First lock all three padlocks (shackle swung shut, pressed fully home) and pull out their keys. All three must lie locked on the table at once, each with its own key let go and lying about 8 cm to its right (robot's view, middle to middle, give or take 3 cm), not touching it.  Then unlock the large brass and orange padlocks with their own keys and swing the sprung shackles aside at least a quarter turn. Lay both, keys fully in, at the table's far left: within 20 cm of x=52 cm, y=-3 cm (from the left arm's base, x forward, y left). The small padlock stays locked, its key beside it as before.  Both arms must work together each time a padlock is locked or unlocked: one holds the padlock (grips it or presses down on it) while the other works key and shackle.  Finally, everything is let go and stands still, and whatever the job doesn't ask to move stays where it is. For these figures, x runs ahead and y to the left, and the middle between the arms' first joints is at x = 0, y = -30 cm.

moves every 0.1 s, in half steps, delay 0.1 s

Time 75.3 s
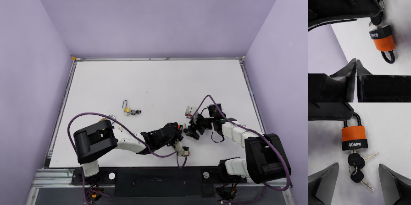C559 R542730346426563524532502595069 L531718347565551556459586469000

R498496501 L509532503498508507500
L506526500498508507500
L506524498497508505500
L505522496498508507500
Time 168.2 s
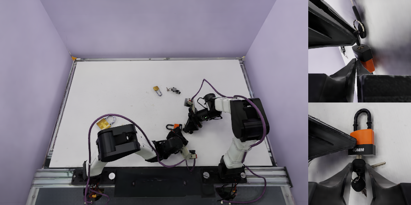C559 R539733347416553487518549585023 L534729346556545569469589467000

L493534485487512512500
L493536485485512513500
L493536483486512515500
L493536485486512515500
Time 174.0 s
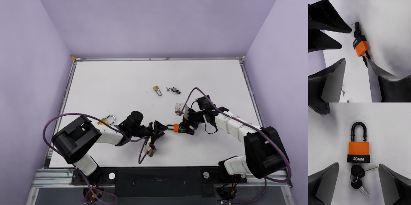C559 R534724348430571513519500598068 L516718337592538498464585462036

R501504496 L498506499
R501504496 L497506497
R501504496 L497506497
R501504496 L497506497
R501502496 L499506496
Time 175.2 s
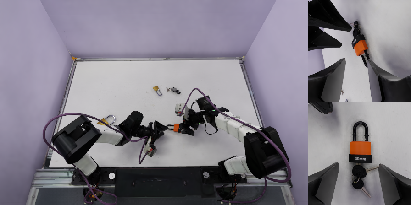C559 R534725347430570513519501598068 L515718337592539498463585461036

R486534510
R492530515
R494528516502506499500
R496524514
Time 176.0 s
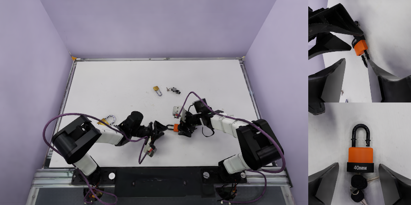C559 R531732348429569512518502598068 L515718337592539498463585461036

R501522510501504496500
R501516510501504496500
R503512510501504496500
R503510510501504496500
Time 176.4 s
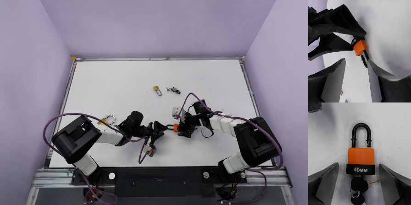C559 R531734348429569512518502598068 L515718337592539498463584461036

R503510510501504496500
R502510508501504496500
R502508508501504496500
R502504506
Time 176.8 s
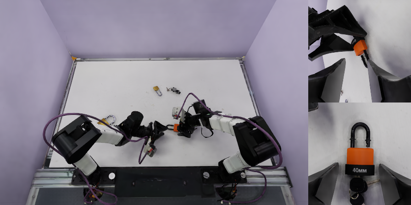C559 R531735348430570512519502598068 L515718337592539498463584461036

R502502506
hold
hold
hold
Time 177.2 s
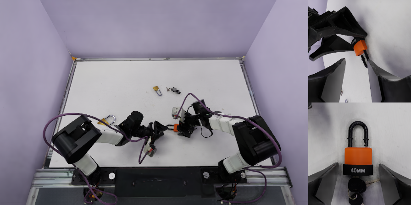C559 R532735349431571513520501598068 L515718337592539498463584461036

hold
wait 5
R500498500500500500460
R500498500500500500460
R500498500500500500460
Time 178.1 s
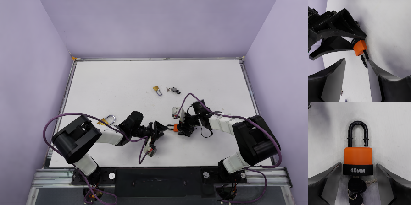C559 R532735349431571513520502598052 L515718337592539498463584461036

R500498500500500500460
R498498501501500502460
R500498500500500500460
R495486497502494512490 L493498504500498500508
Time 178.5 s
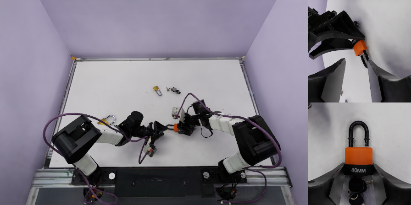C559 R532735349431571513520502598046 L515718337592539498463584461036

R490474495501486525490 L486498508500494500508
R485470492503478537490 L479498513500490500506
R480468489504472547490 L476496518502488499500
R475472485506468548490 L476488524503486497500
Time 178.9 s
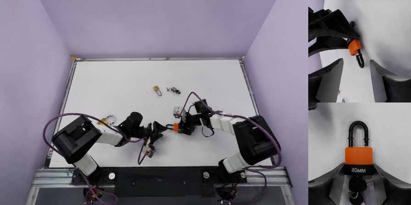C559 R531734349425566511517503598046 L514720337591541498462583459044

R471476479506468548490 L481480527505486496500
R473478479507470544490 L485474527507486494500
R475474480507472544490 L487472527508486493500
R476474482507472546490 L485476527507486494500
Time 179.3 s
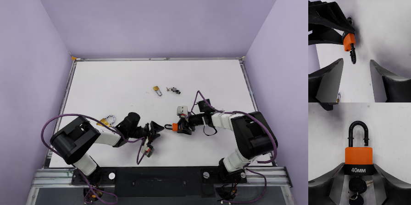C559 R529732348415552503506505600046 L511722338591542502463582457044

R478474482507472544490 L485476527507486494500
R482476482508478535490 L489474526507488494500
R485476486508484527490 L494474521508492493500
R489476491508488519490 L499474517508494493500
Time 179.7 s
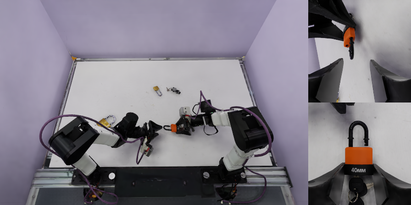C559 R527731346409541496497505600046 L509722339591542505465582455044

R493480492505492515490 L499474517508494493500
R495484489502492514490 L499474517507494494500
R495484491502494512490 L499474517507494494500
R495486491502494512490 L500478515507496496500
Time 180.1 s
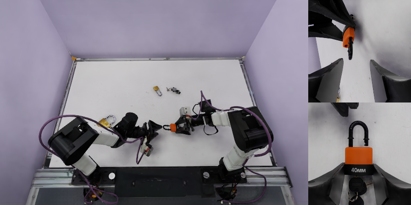C559 R526730346407538495495502600046 L508721340591541506466583455044

R498492492500496508490 L501484510505496496500
R498494494500498506490 L502494506
R500500494 L501498504
R501502496
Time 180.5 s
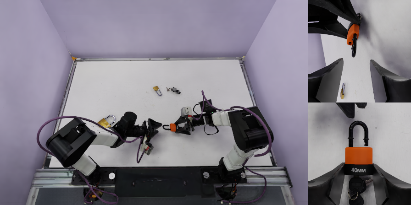C559 R525728346406533493493501600046 L508718341592539509468585457044

hold
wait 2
L503498503509500502500
L506496505518500503500
L509494508526500505500
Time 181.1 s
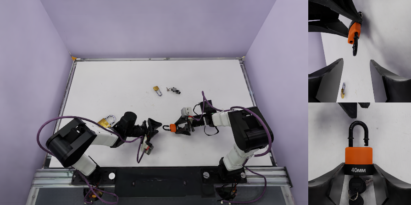C559 R525728345406533493493501600046 L508718342591539510469585457044

L511492507533500507500
L521494500524502503500
L528500496515502502500
L522502496508502500500
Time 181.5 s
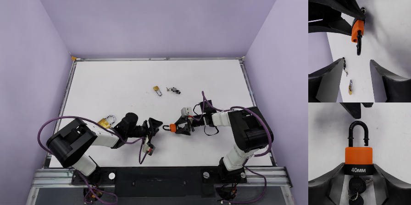C559 R525728345406533493493501600046 L510717343591539515468588466044

L523508499
L523510501502502499500
L525508501
L527508500500504500500
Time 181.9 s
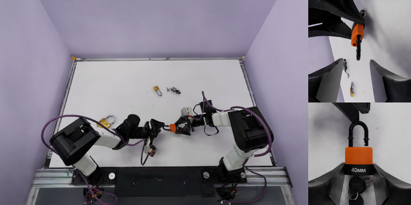C559 R525728345406533493493501600046 L512719342591540515467589467044

L527504500
L527504500500504500500
L527508498
L523504499
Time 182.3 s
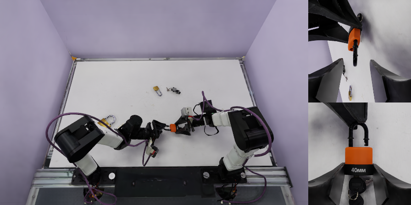C559 R525728345406533493493501600046 L514720342590540514466588467044

L519500501
L515498502
L513496502
L513496502
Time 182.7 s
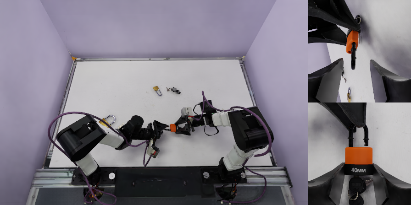C559 R525728345406533493493501600046 L515721341590541514465588467044

L513496502
L511496503
L509498502
hold
hold
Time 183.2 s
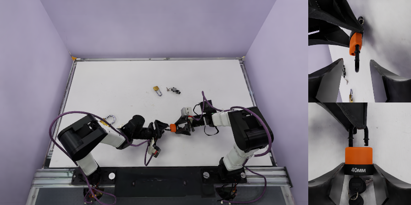C559 R526728345406533493493501600046 L516721342591540513466588468044

hold
hold
hold
L498500501500502500460
L498500501500502500460
